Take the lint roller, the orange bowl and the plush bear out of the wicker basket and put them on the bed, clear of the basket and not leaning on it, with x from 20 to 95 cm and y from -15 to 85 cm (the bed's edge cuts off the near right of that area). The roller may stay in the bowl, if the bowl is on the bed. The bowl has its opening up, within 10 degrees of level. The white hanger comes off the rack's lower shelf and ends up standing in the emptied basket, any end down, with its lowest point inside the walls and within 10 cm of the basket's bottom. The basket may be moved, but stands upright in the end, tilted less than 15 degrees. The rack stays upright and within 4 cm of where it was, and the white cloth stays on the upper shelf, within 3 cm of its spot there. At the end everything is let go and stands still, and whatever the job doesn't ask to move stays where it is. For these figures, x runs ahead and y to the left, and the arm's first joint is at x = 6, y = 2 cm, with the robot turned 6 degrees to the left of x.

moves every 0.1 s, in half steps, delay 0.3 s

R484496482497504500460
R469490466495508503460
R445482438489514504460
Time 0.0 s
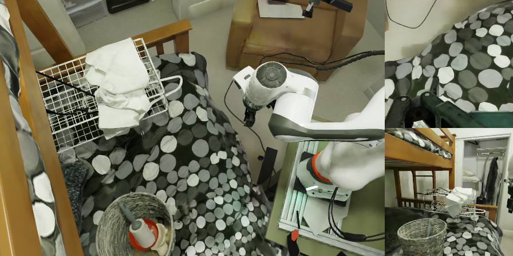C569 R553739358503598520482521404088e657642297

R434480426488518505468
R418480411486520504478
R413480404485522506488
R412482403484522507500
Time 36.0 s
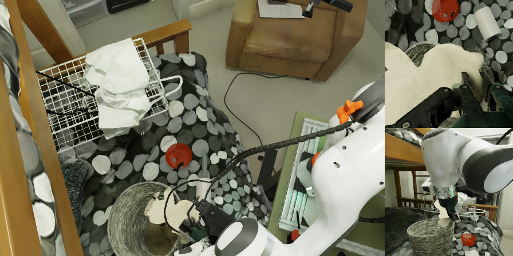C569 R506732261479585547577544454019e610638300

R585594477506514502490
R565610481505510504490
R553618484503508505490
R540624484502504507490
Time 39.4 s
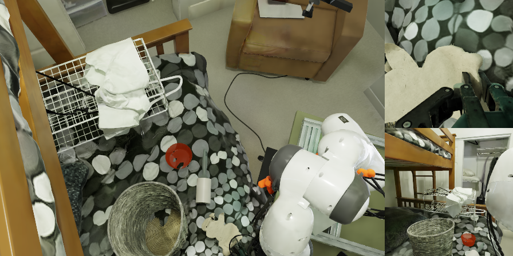C569 R544812248481576562562558447017e573666279

hold
R502500501500500500532
R502500501500500500532
R502500501500500500532
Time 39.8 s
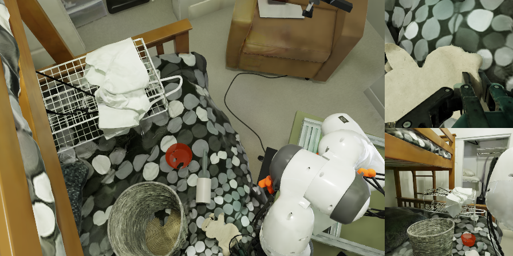C569 R544812247481577561562558447016e573666279

R500498500500500500523
R500498500502500501514
hold
hold
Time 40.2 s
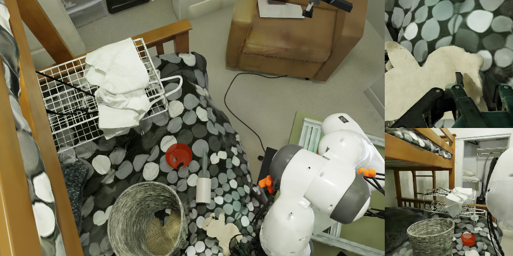C569 R544812248481577561562558447039e573666279

hold
hold
hold
hold
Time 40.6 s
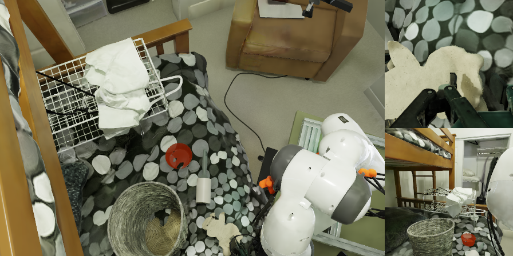C569 R544812248481576562562558447048e574665279

R502478494
R505456491497500500500
R502420507494500500500
R500402531492500504500
R495394556489502504500
R494394566487500503500
R492396575486500504500
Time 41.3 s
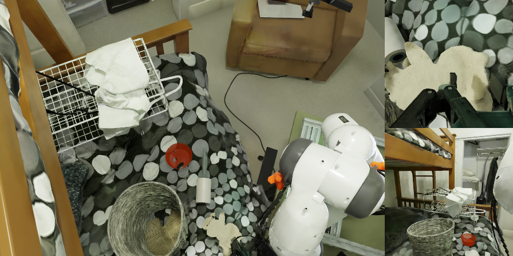C569 R544804246480577561561558447048e578660281

R491398579486500507500
R493404583486500507500
R492406584486500504500
R490414590483500504500
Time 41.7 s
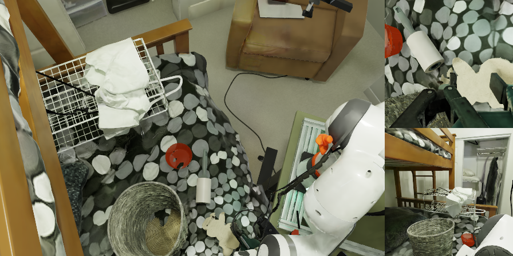C569 R541779261477581553558556440048e605641295

R487418593482500506500
R487426599484500507500
R486428601484500507500
R485436605481500507500
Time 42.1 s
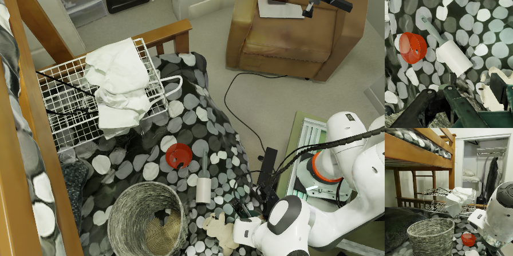C569 R539761276474585546555552435048e635636303

R483440608481500507500
R483448614481500507500
R480452614481500510500
R479460618481498510500
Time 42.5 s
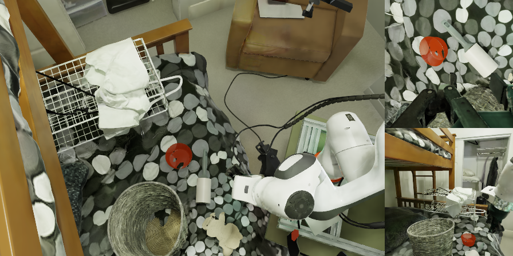C569 R535746297469588536551547428048e658642312

R481464620481498510500
R479470621479500509500
R477470621479500509500
R476476619479500509500
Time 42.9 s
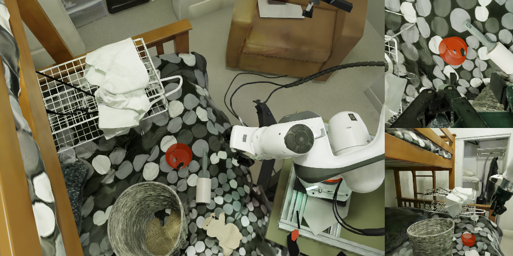C569 R530734324463590522548539421048e669647317

R475478620481500510500
R474480619480500512500
R474482619478500510500e472500568
R472484620478498510500e467502574
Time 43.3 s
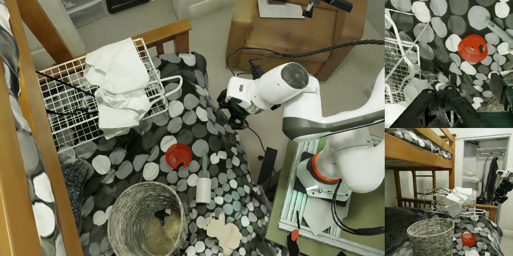C569 R526728349456590509544530415048e668648323

R472486620479498509500
R474486622479500509500
R474488622479500509500
R473488623478498510500
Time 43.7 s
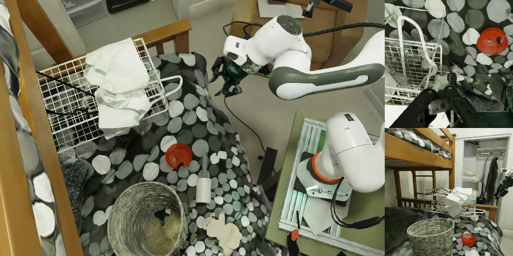C569 R522725372450587498541521411048e663647334

R473490623478498510500
R476490613481500510500
R477490599482500509500
R485494574486498507500
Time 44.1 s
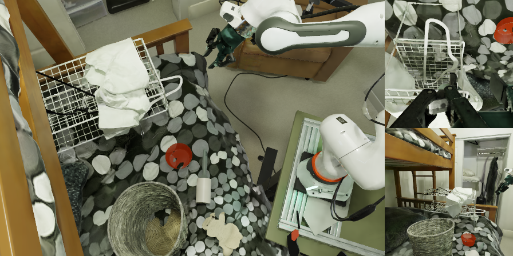C569 R516722401443581484539509408048e654650350

R488496558491498505500
R493498528
R496498507
hold
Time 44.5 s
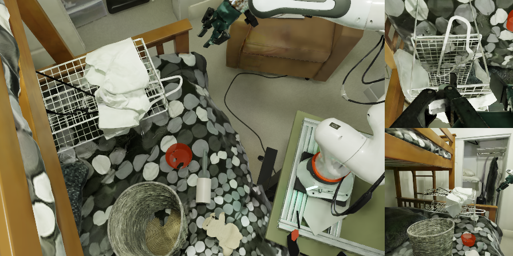C569 R513720419439575475538501408048e647657362

hold
hold
R493520496500502500488
R481542492503506500488
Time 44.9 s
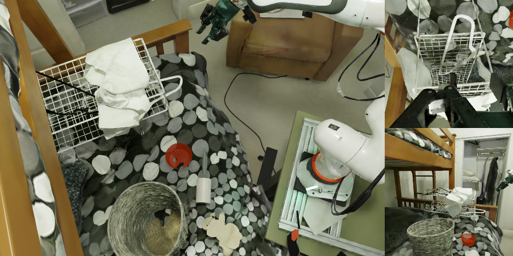C569 R512720422438574475539500408048e645658365

R462574489506510500490
R451590487510512498500
R443604487510512498500
R441610487510514498500
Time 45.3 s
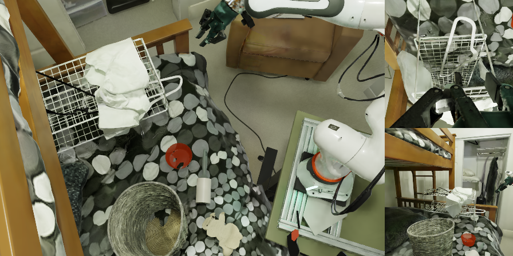C569 R511724421438574476537500407036e645658365

R438614487511516499500
R437614489511514499500
R439606488508512499500
R443600494507512498500
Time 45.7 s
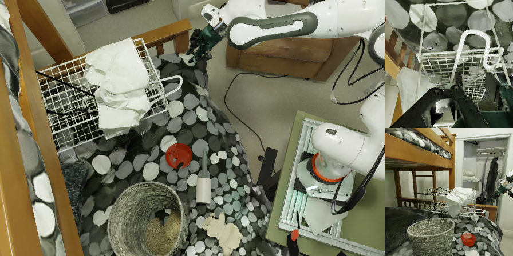C569 R498747417437577487528506404036e634660369

R452578499506508500500
R456562500506504500500
R469542503
R478536505
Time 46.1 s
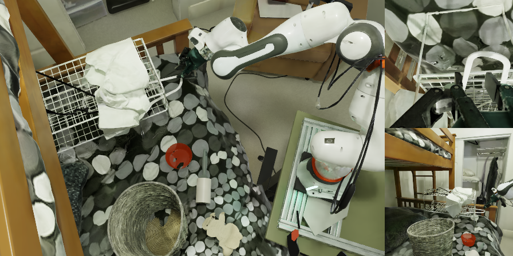C569 R487768414437578496520511403036e619666374

R486518501
R493506502
hold
hold
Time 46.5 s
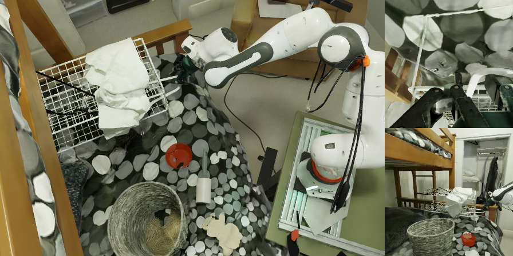C569 R481777414437578498518513403036e611671376

hold
R500500500500502500464
R499500502500502500464
R500500500500500500466
R498500499500500500476
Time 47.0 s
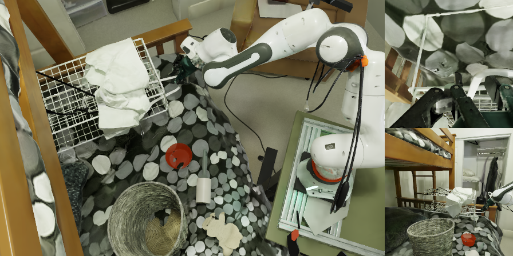C569 R481777414437578499518513403035e610671376

R500500500500500500486
R500500500500500500488
R502482504503500500488
R502464507504498501488
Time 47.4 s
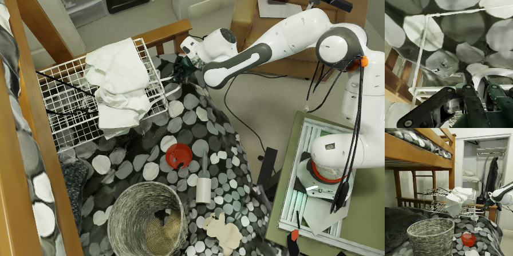C569 R481777414437578499518513402012e610671376

R508440522512494505490
R513434534516490506490
R519434549524490509490
R516436550525488511490
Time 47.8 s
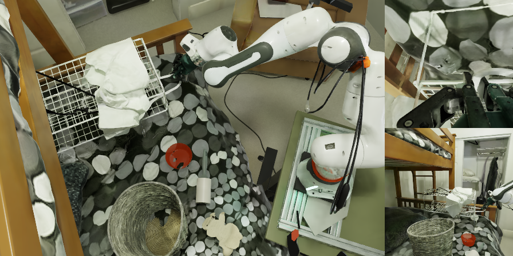C569 R480772415437577501519517403012e612669375

R514436548527488512490
R516438550527490512490
R514436551527492512490
R514438548527492512490
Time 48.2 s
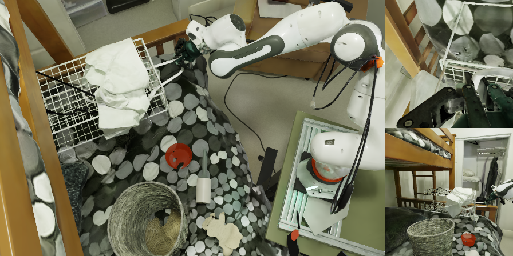C569 R483758426432572509525535410012e618666374

R514444543522494511490
R515454536518496510490
R508466525512496507490
R506470521510496506490
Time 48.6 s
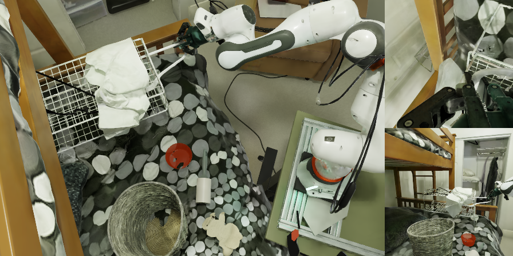C569 R487745437426564519526554420012e625666374

R504484511505498504490
R503494503
R498498496
R498496499
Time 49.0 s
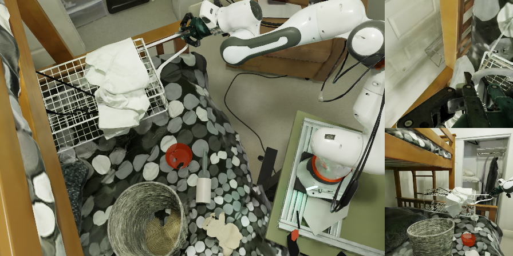C569 R489739442423559523526562426012e629666375

hold
hold
hold
hold
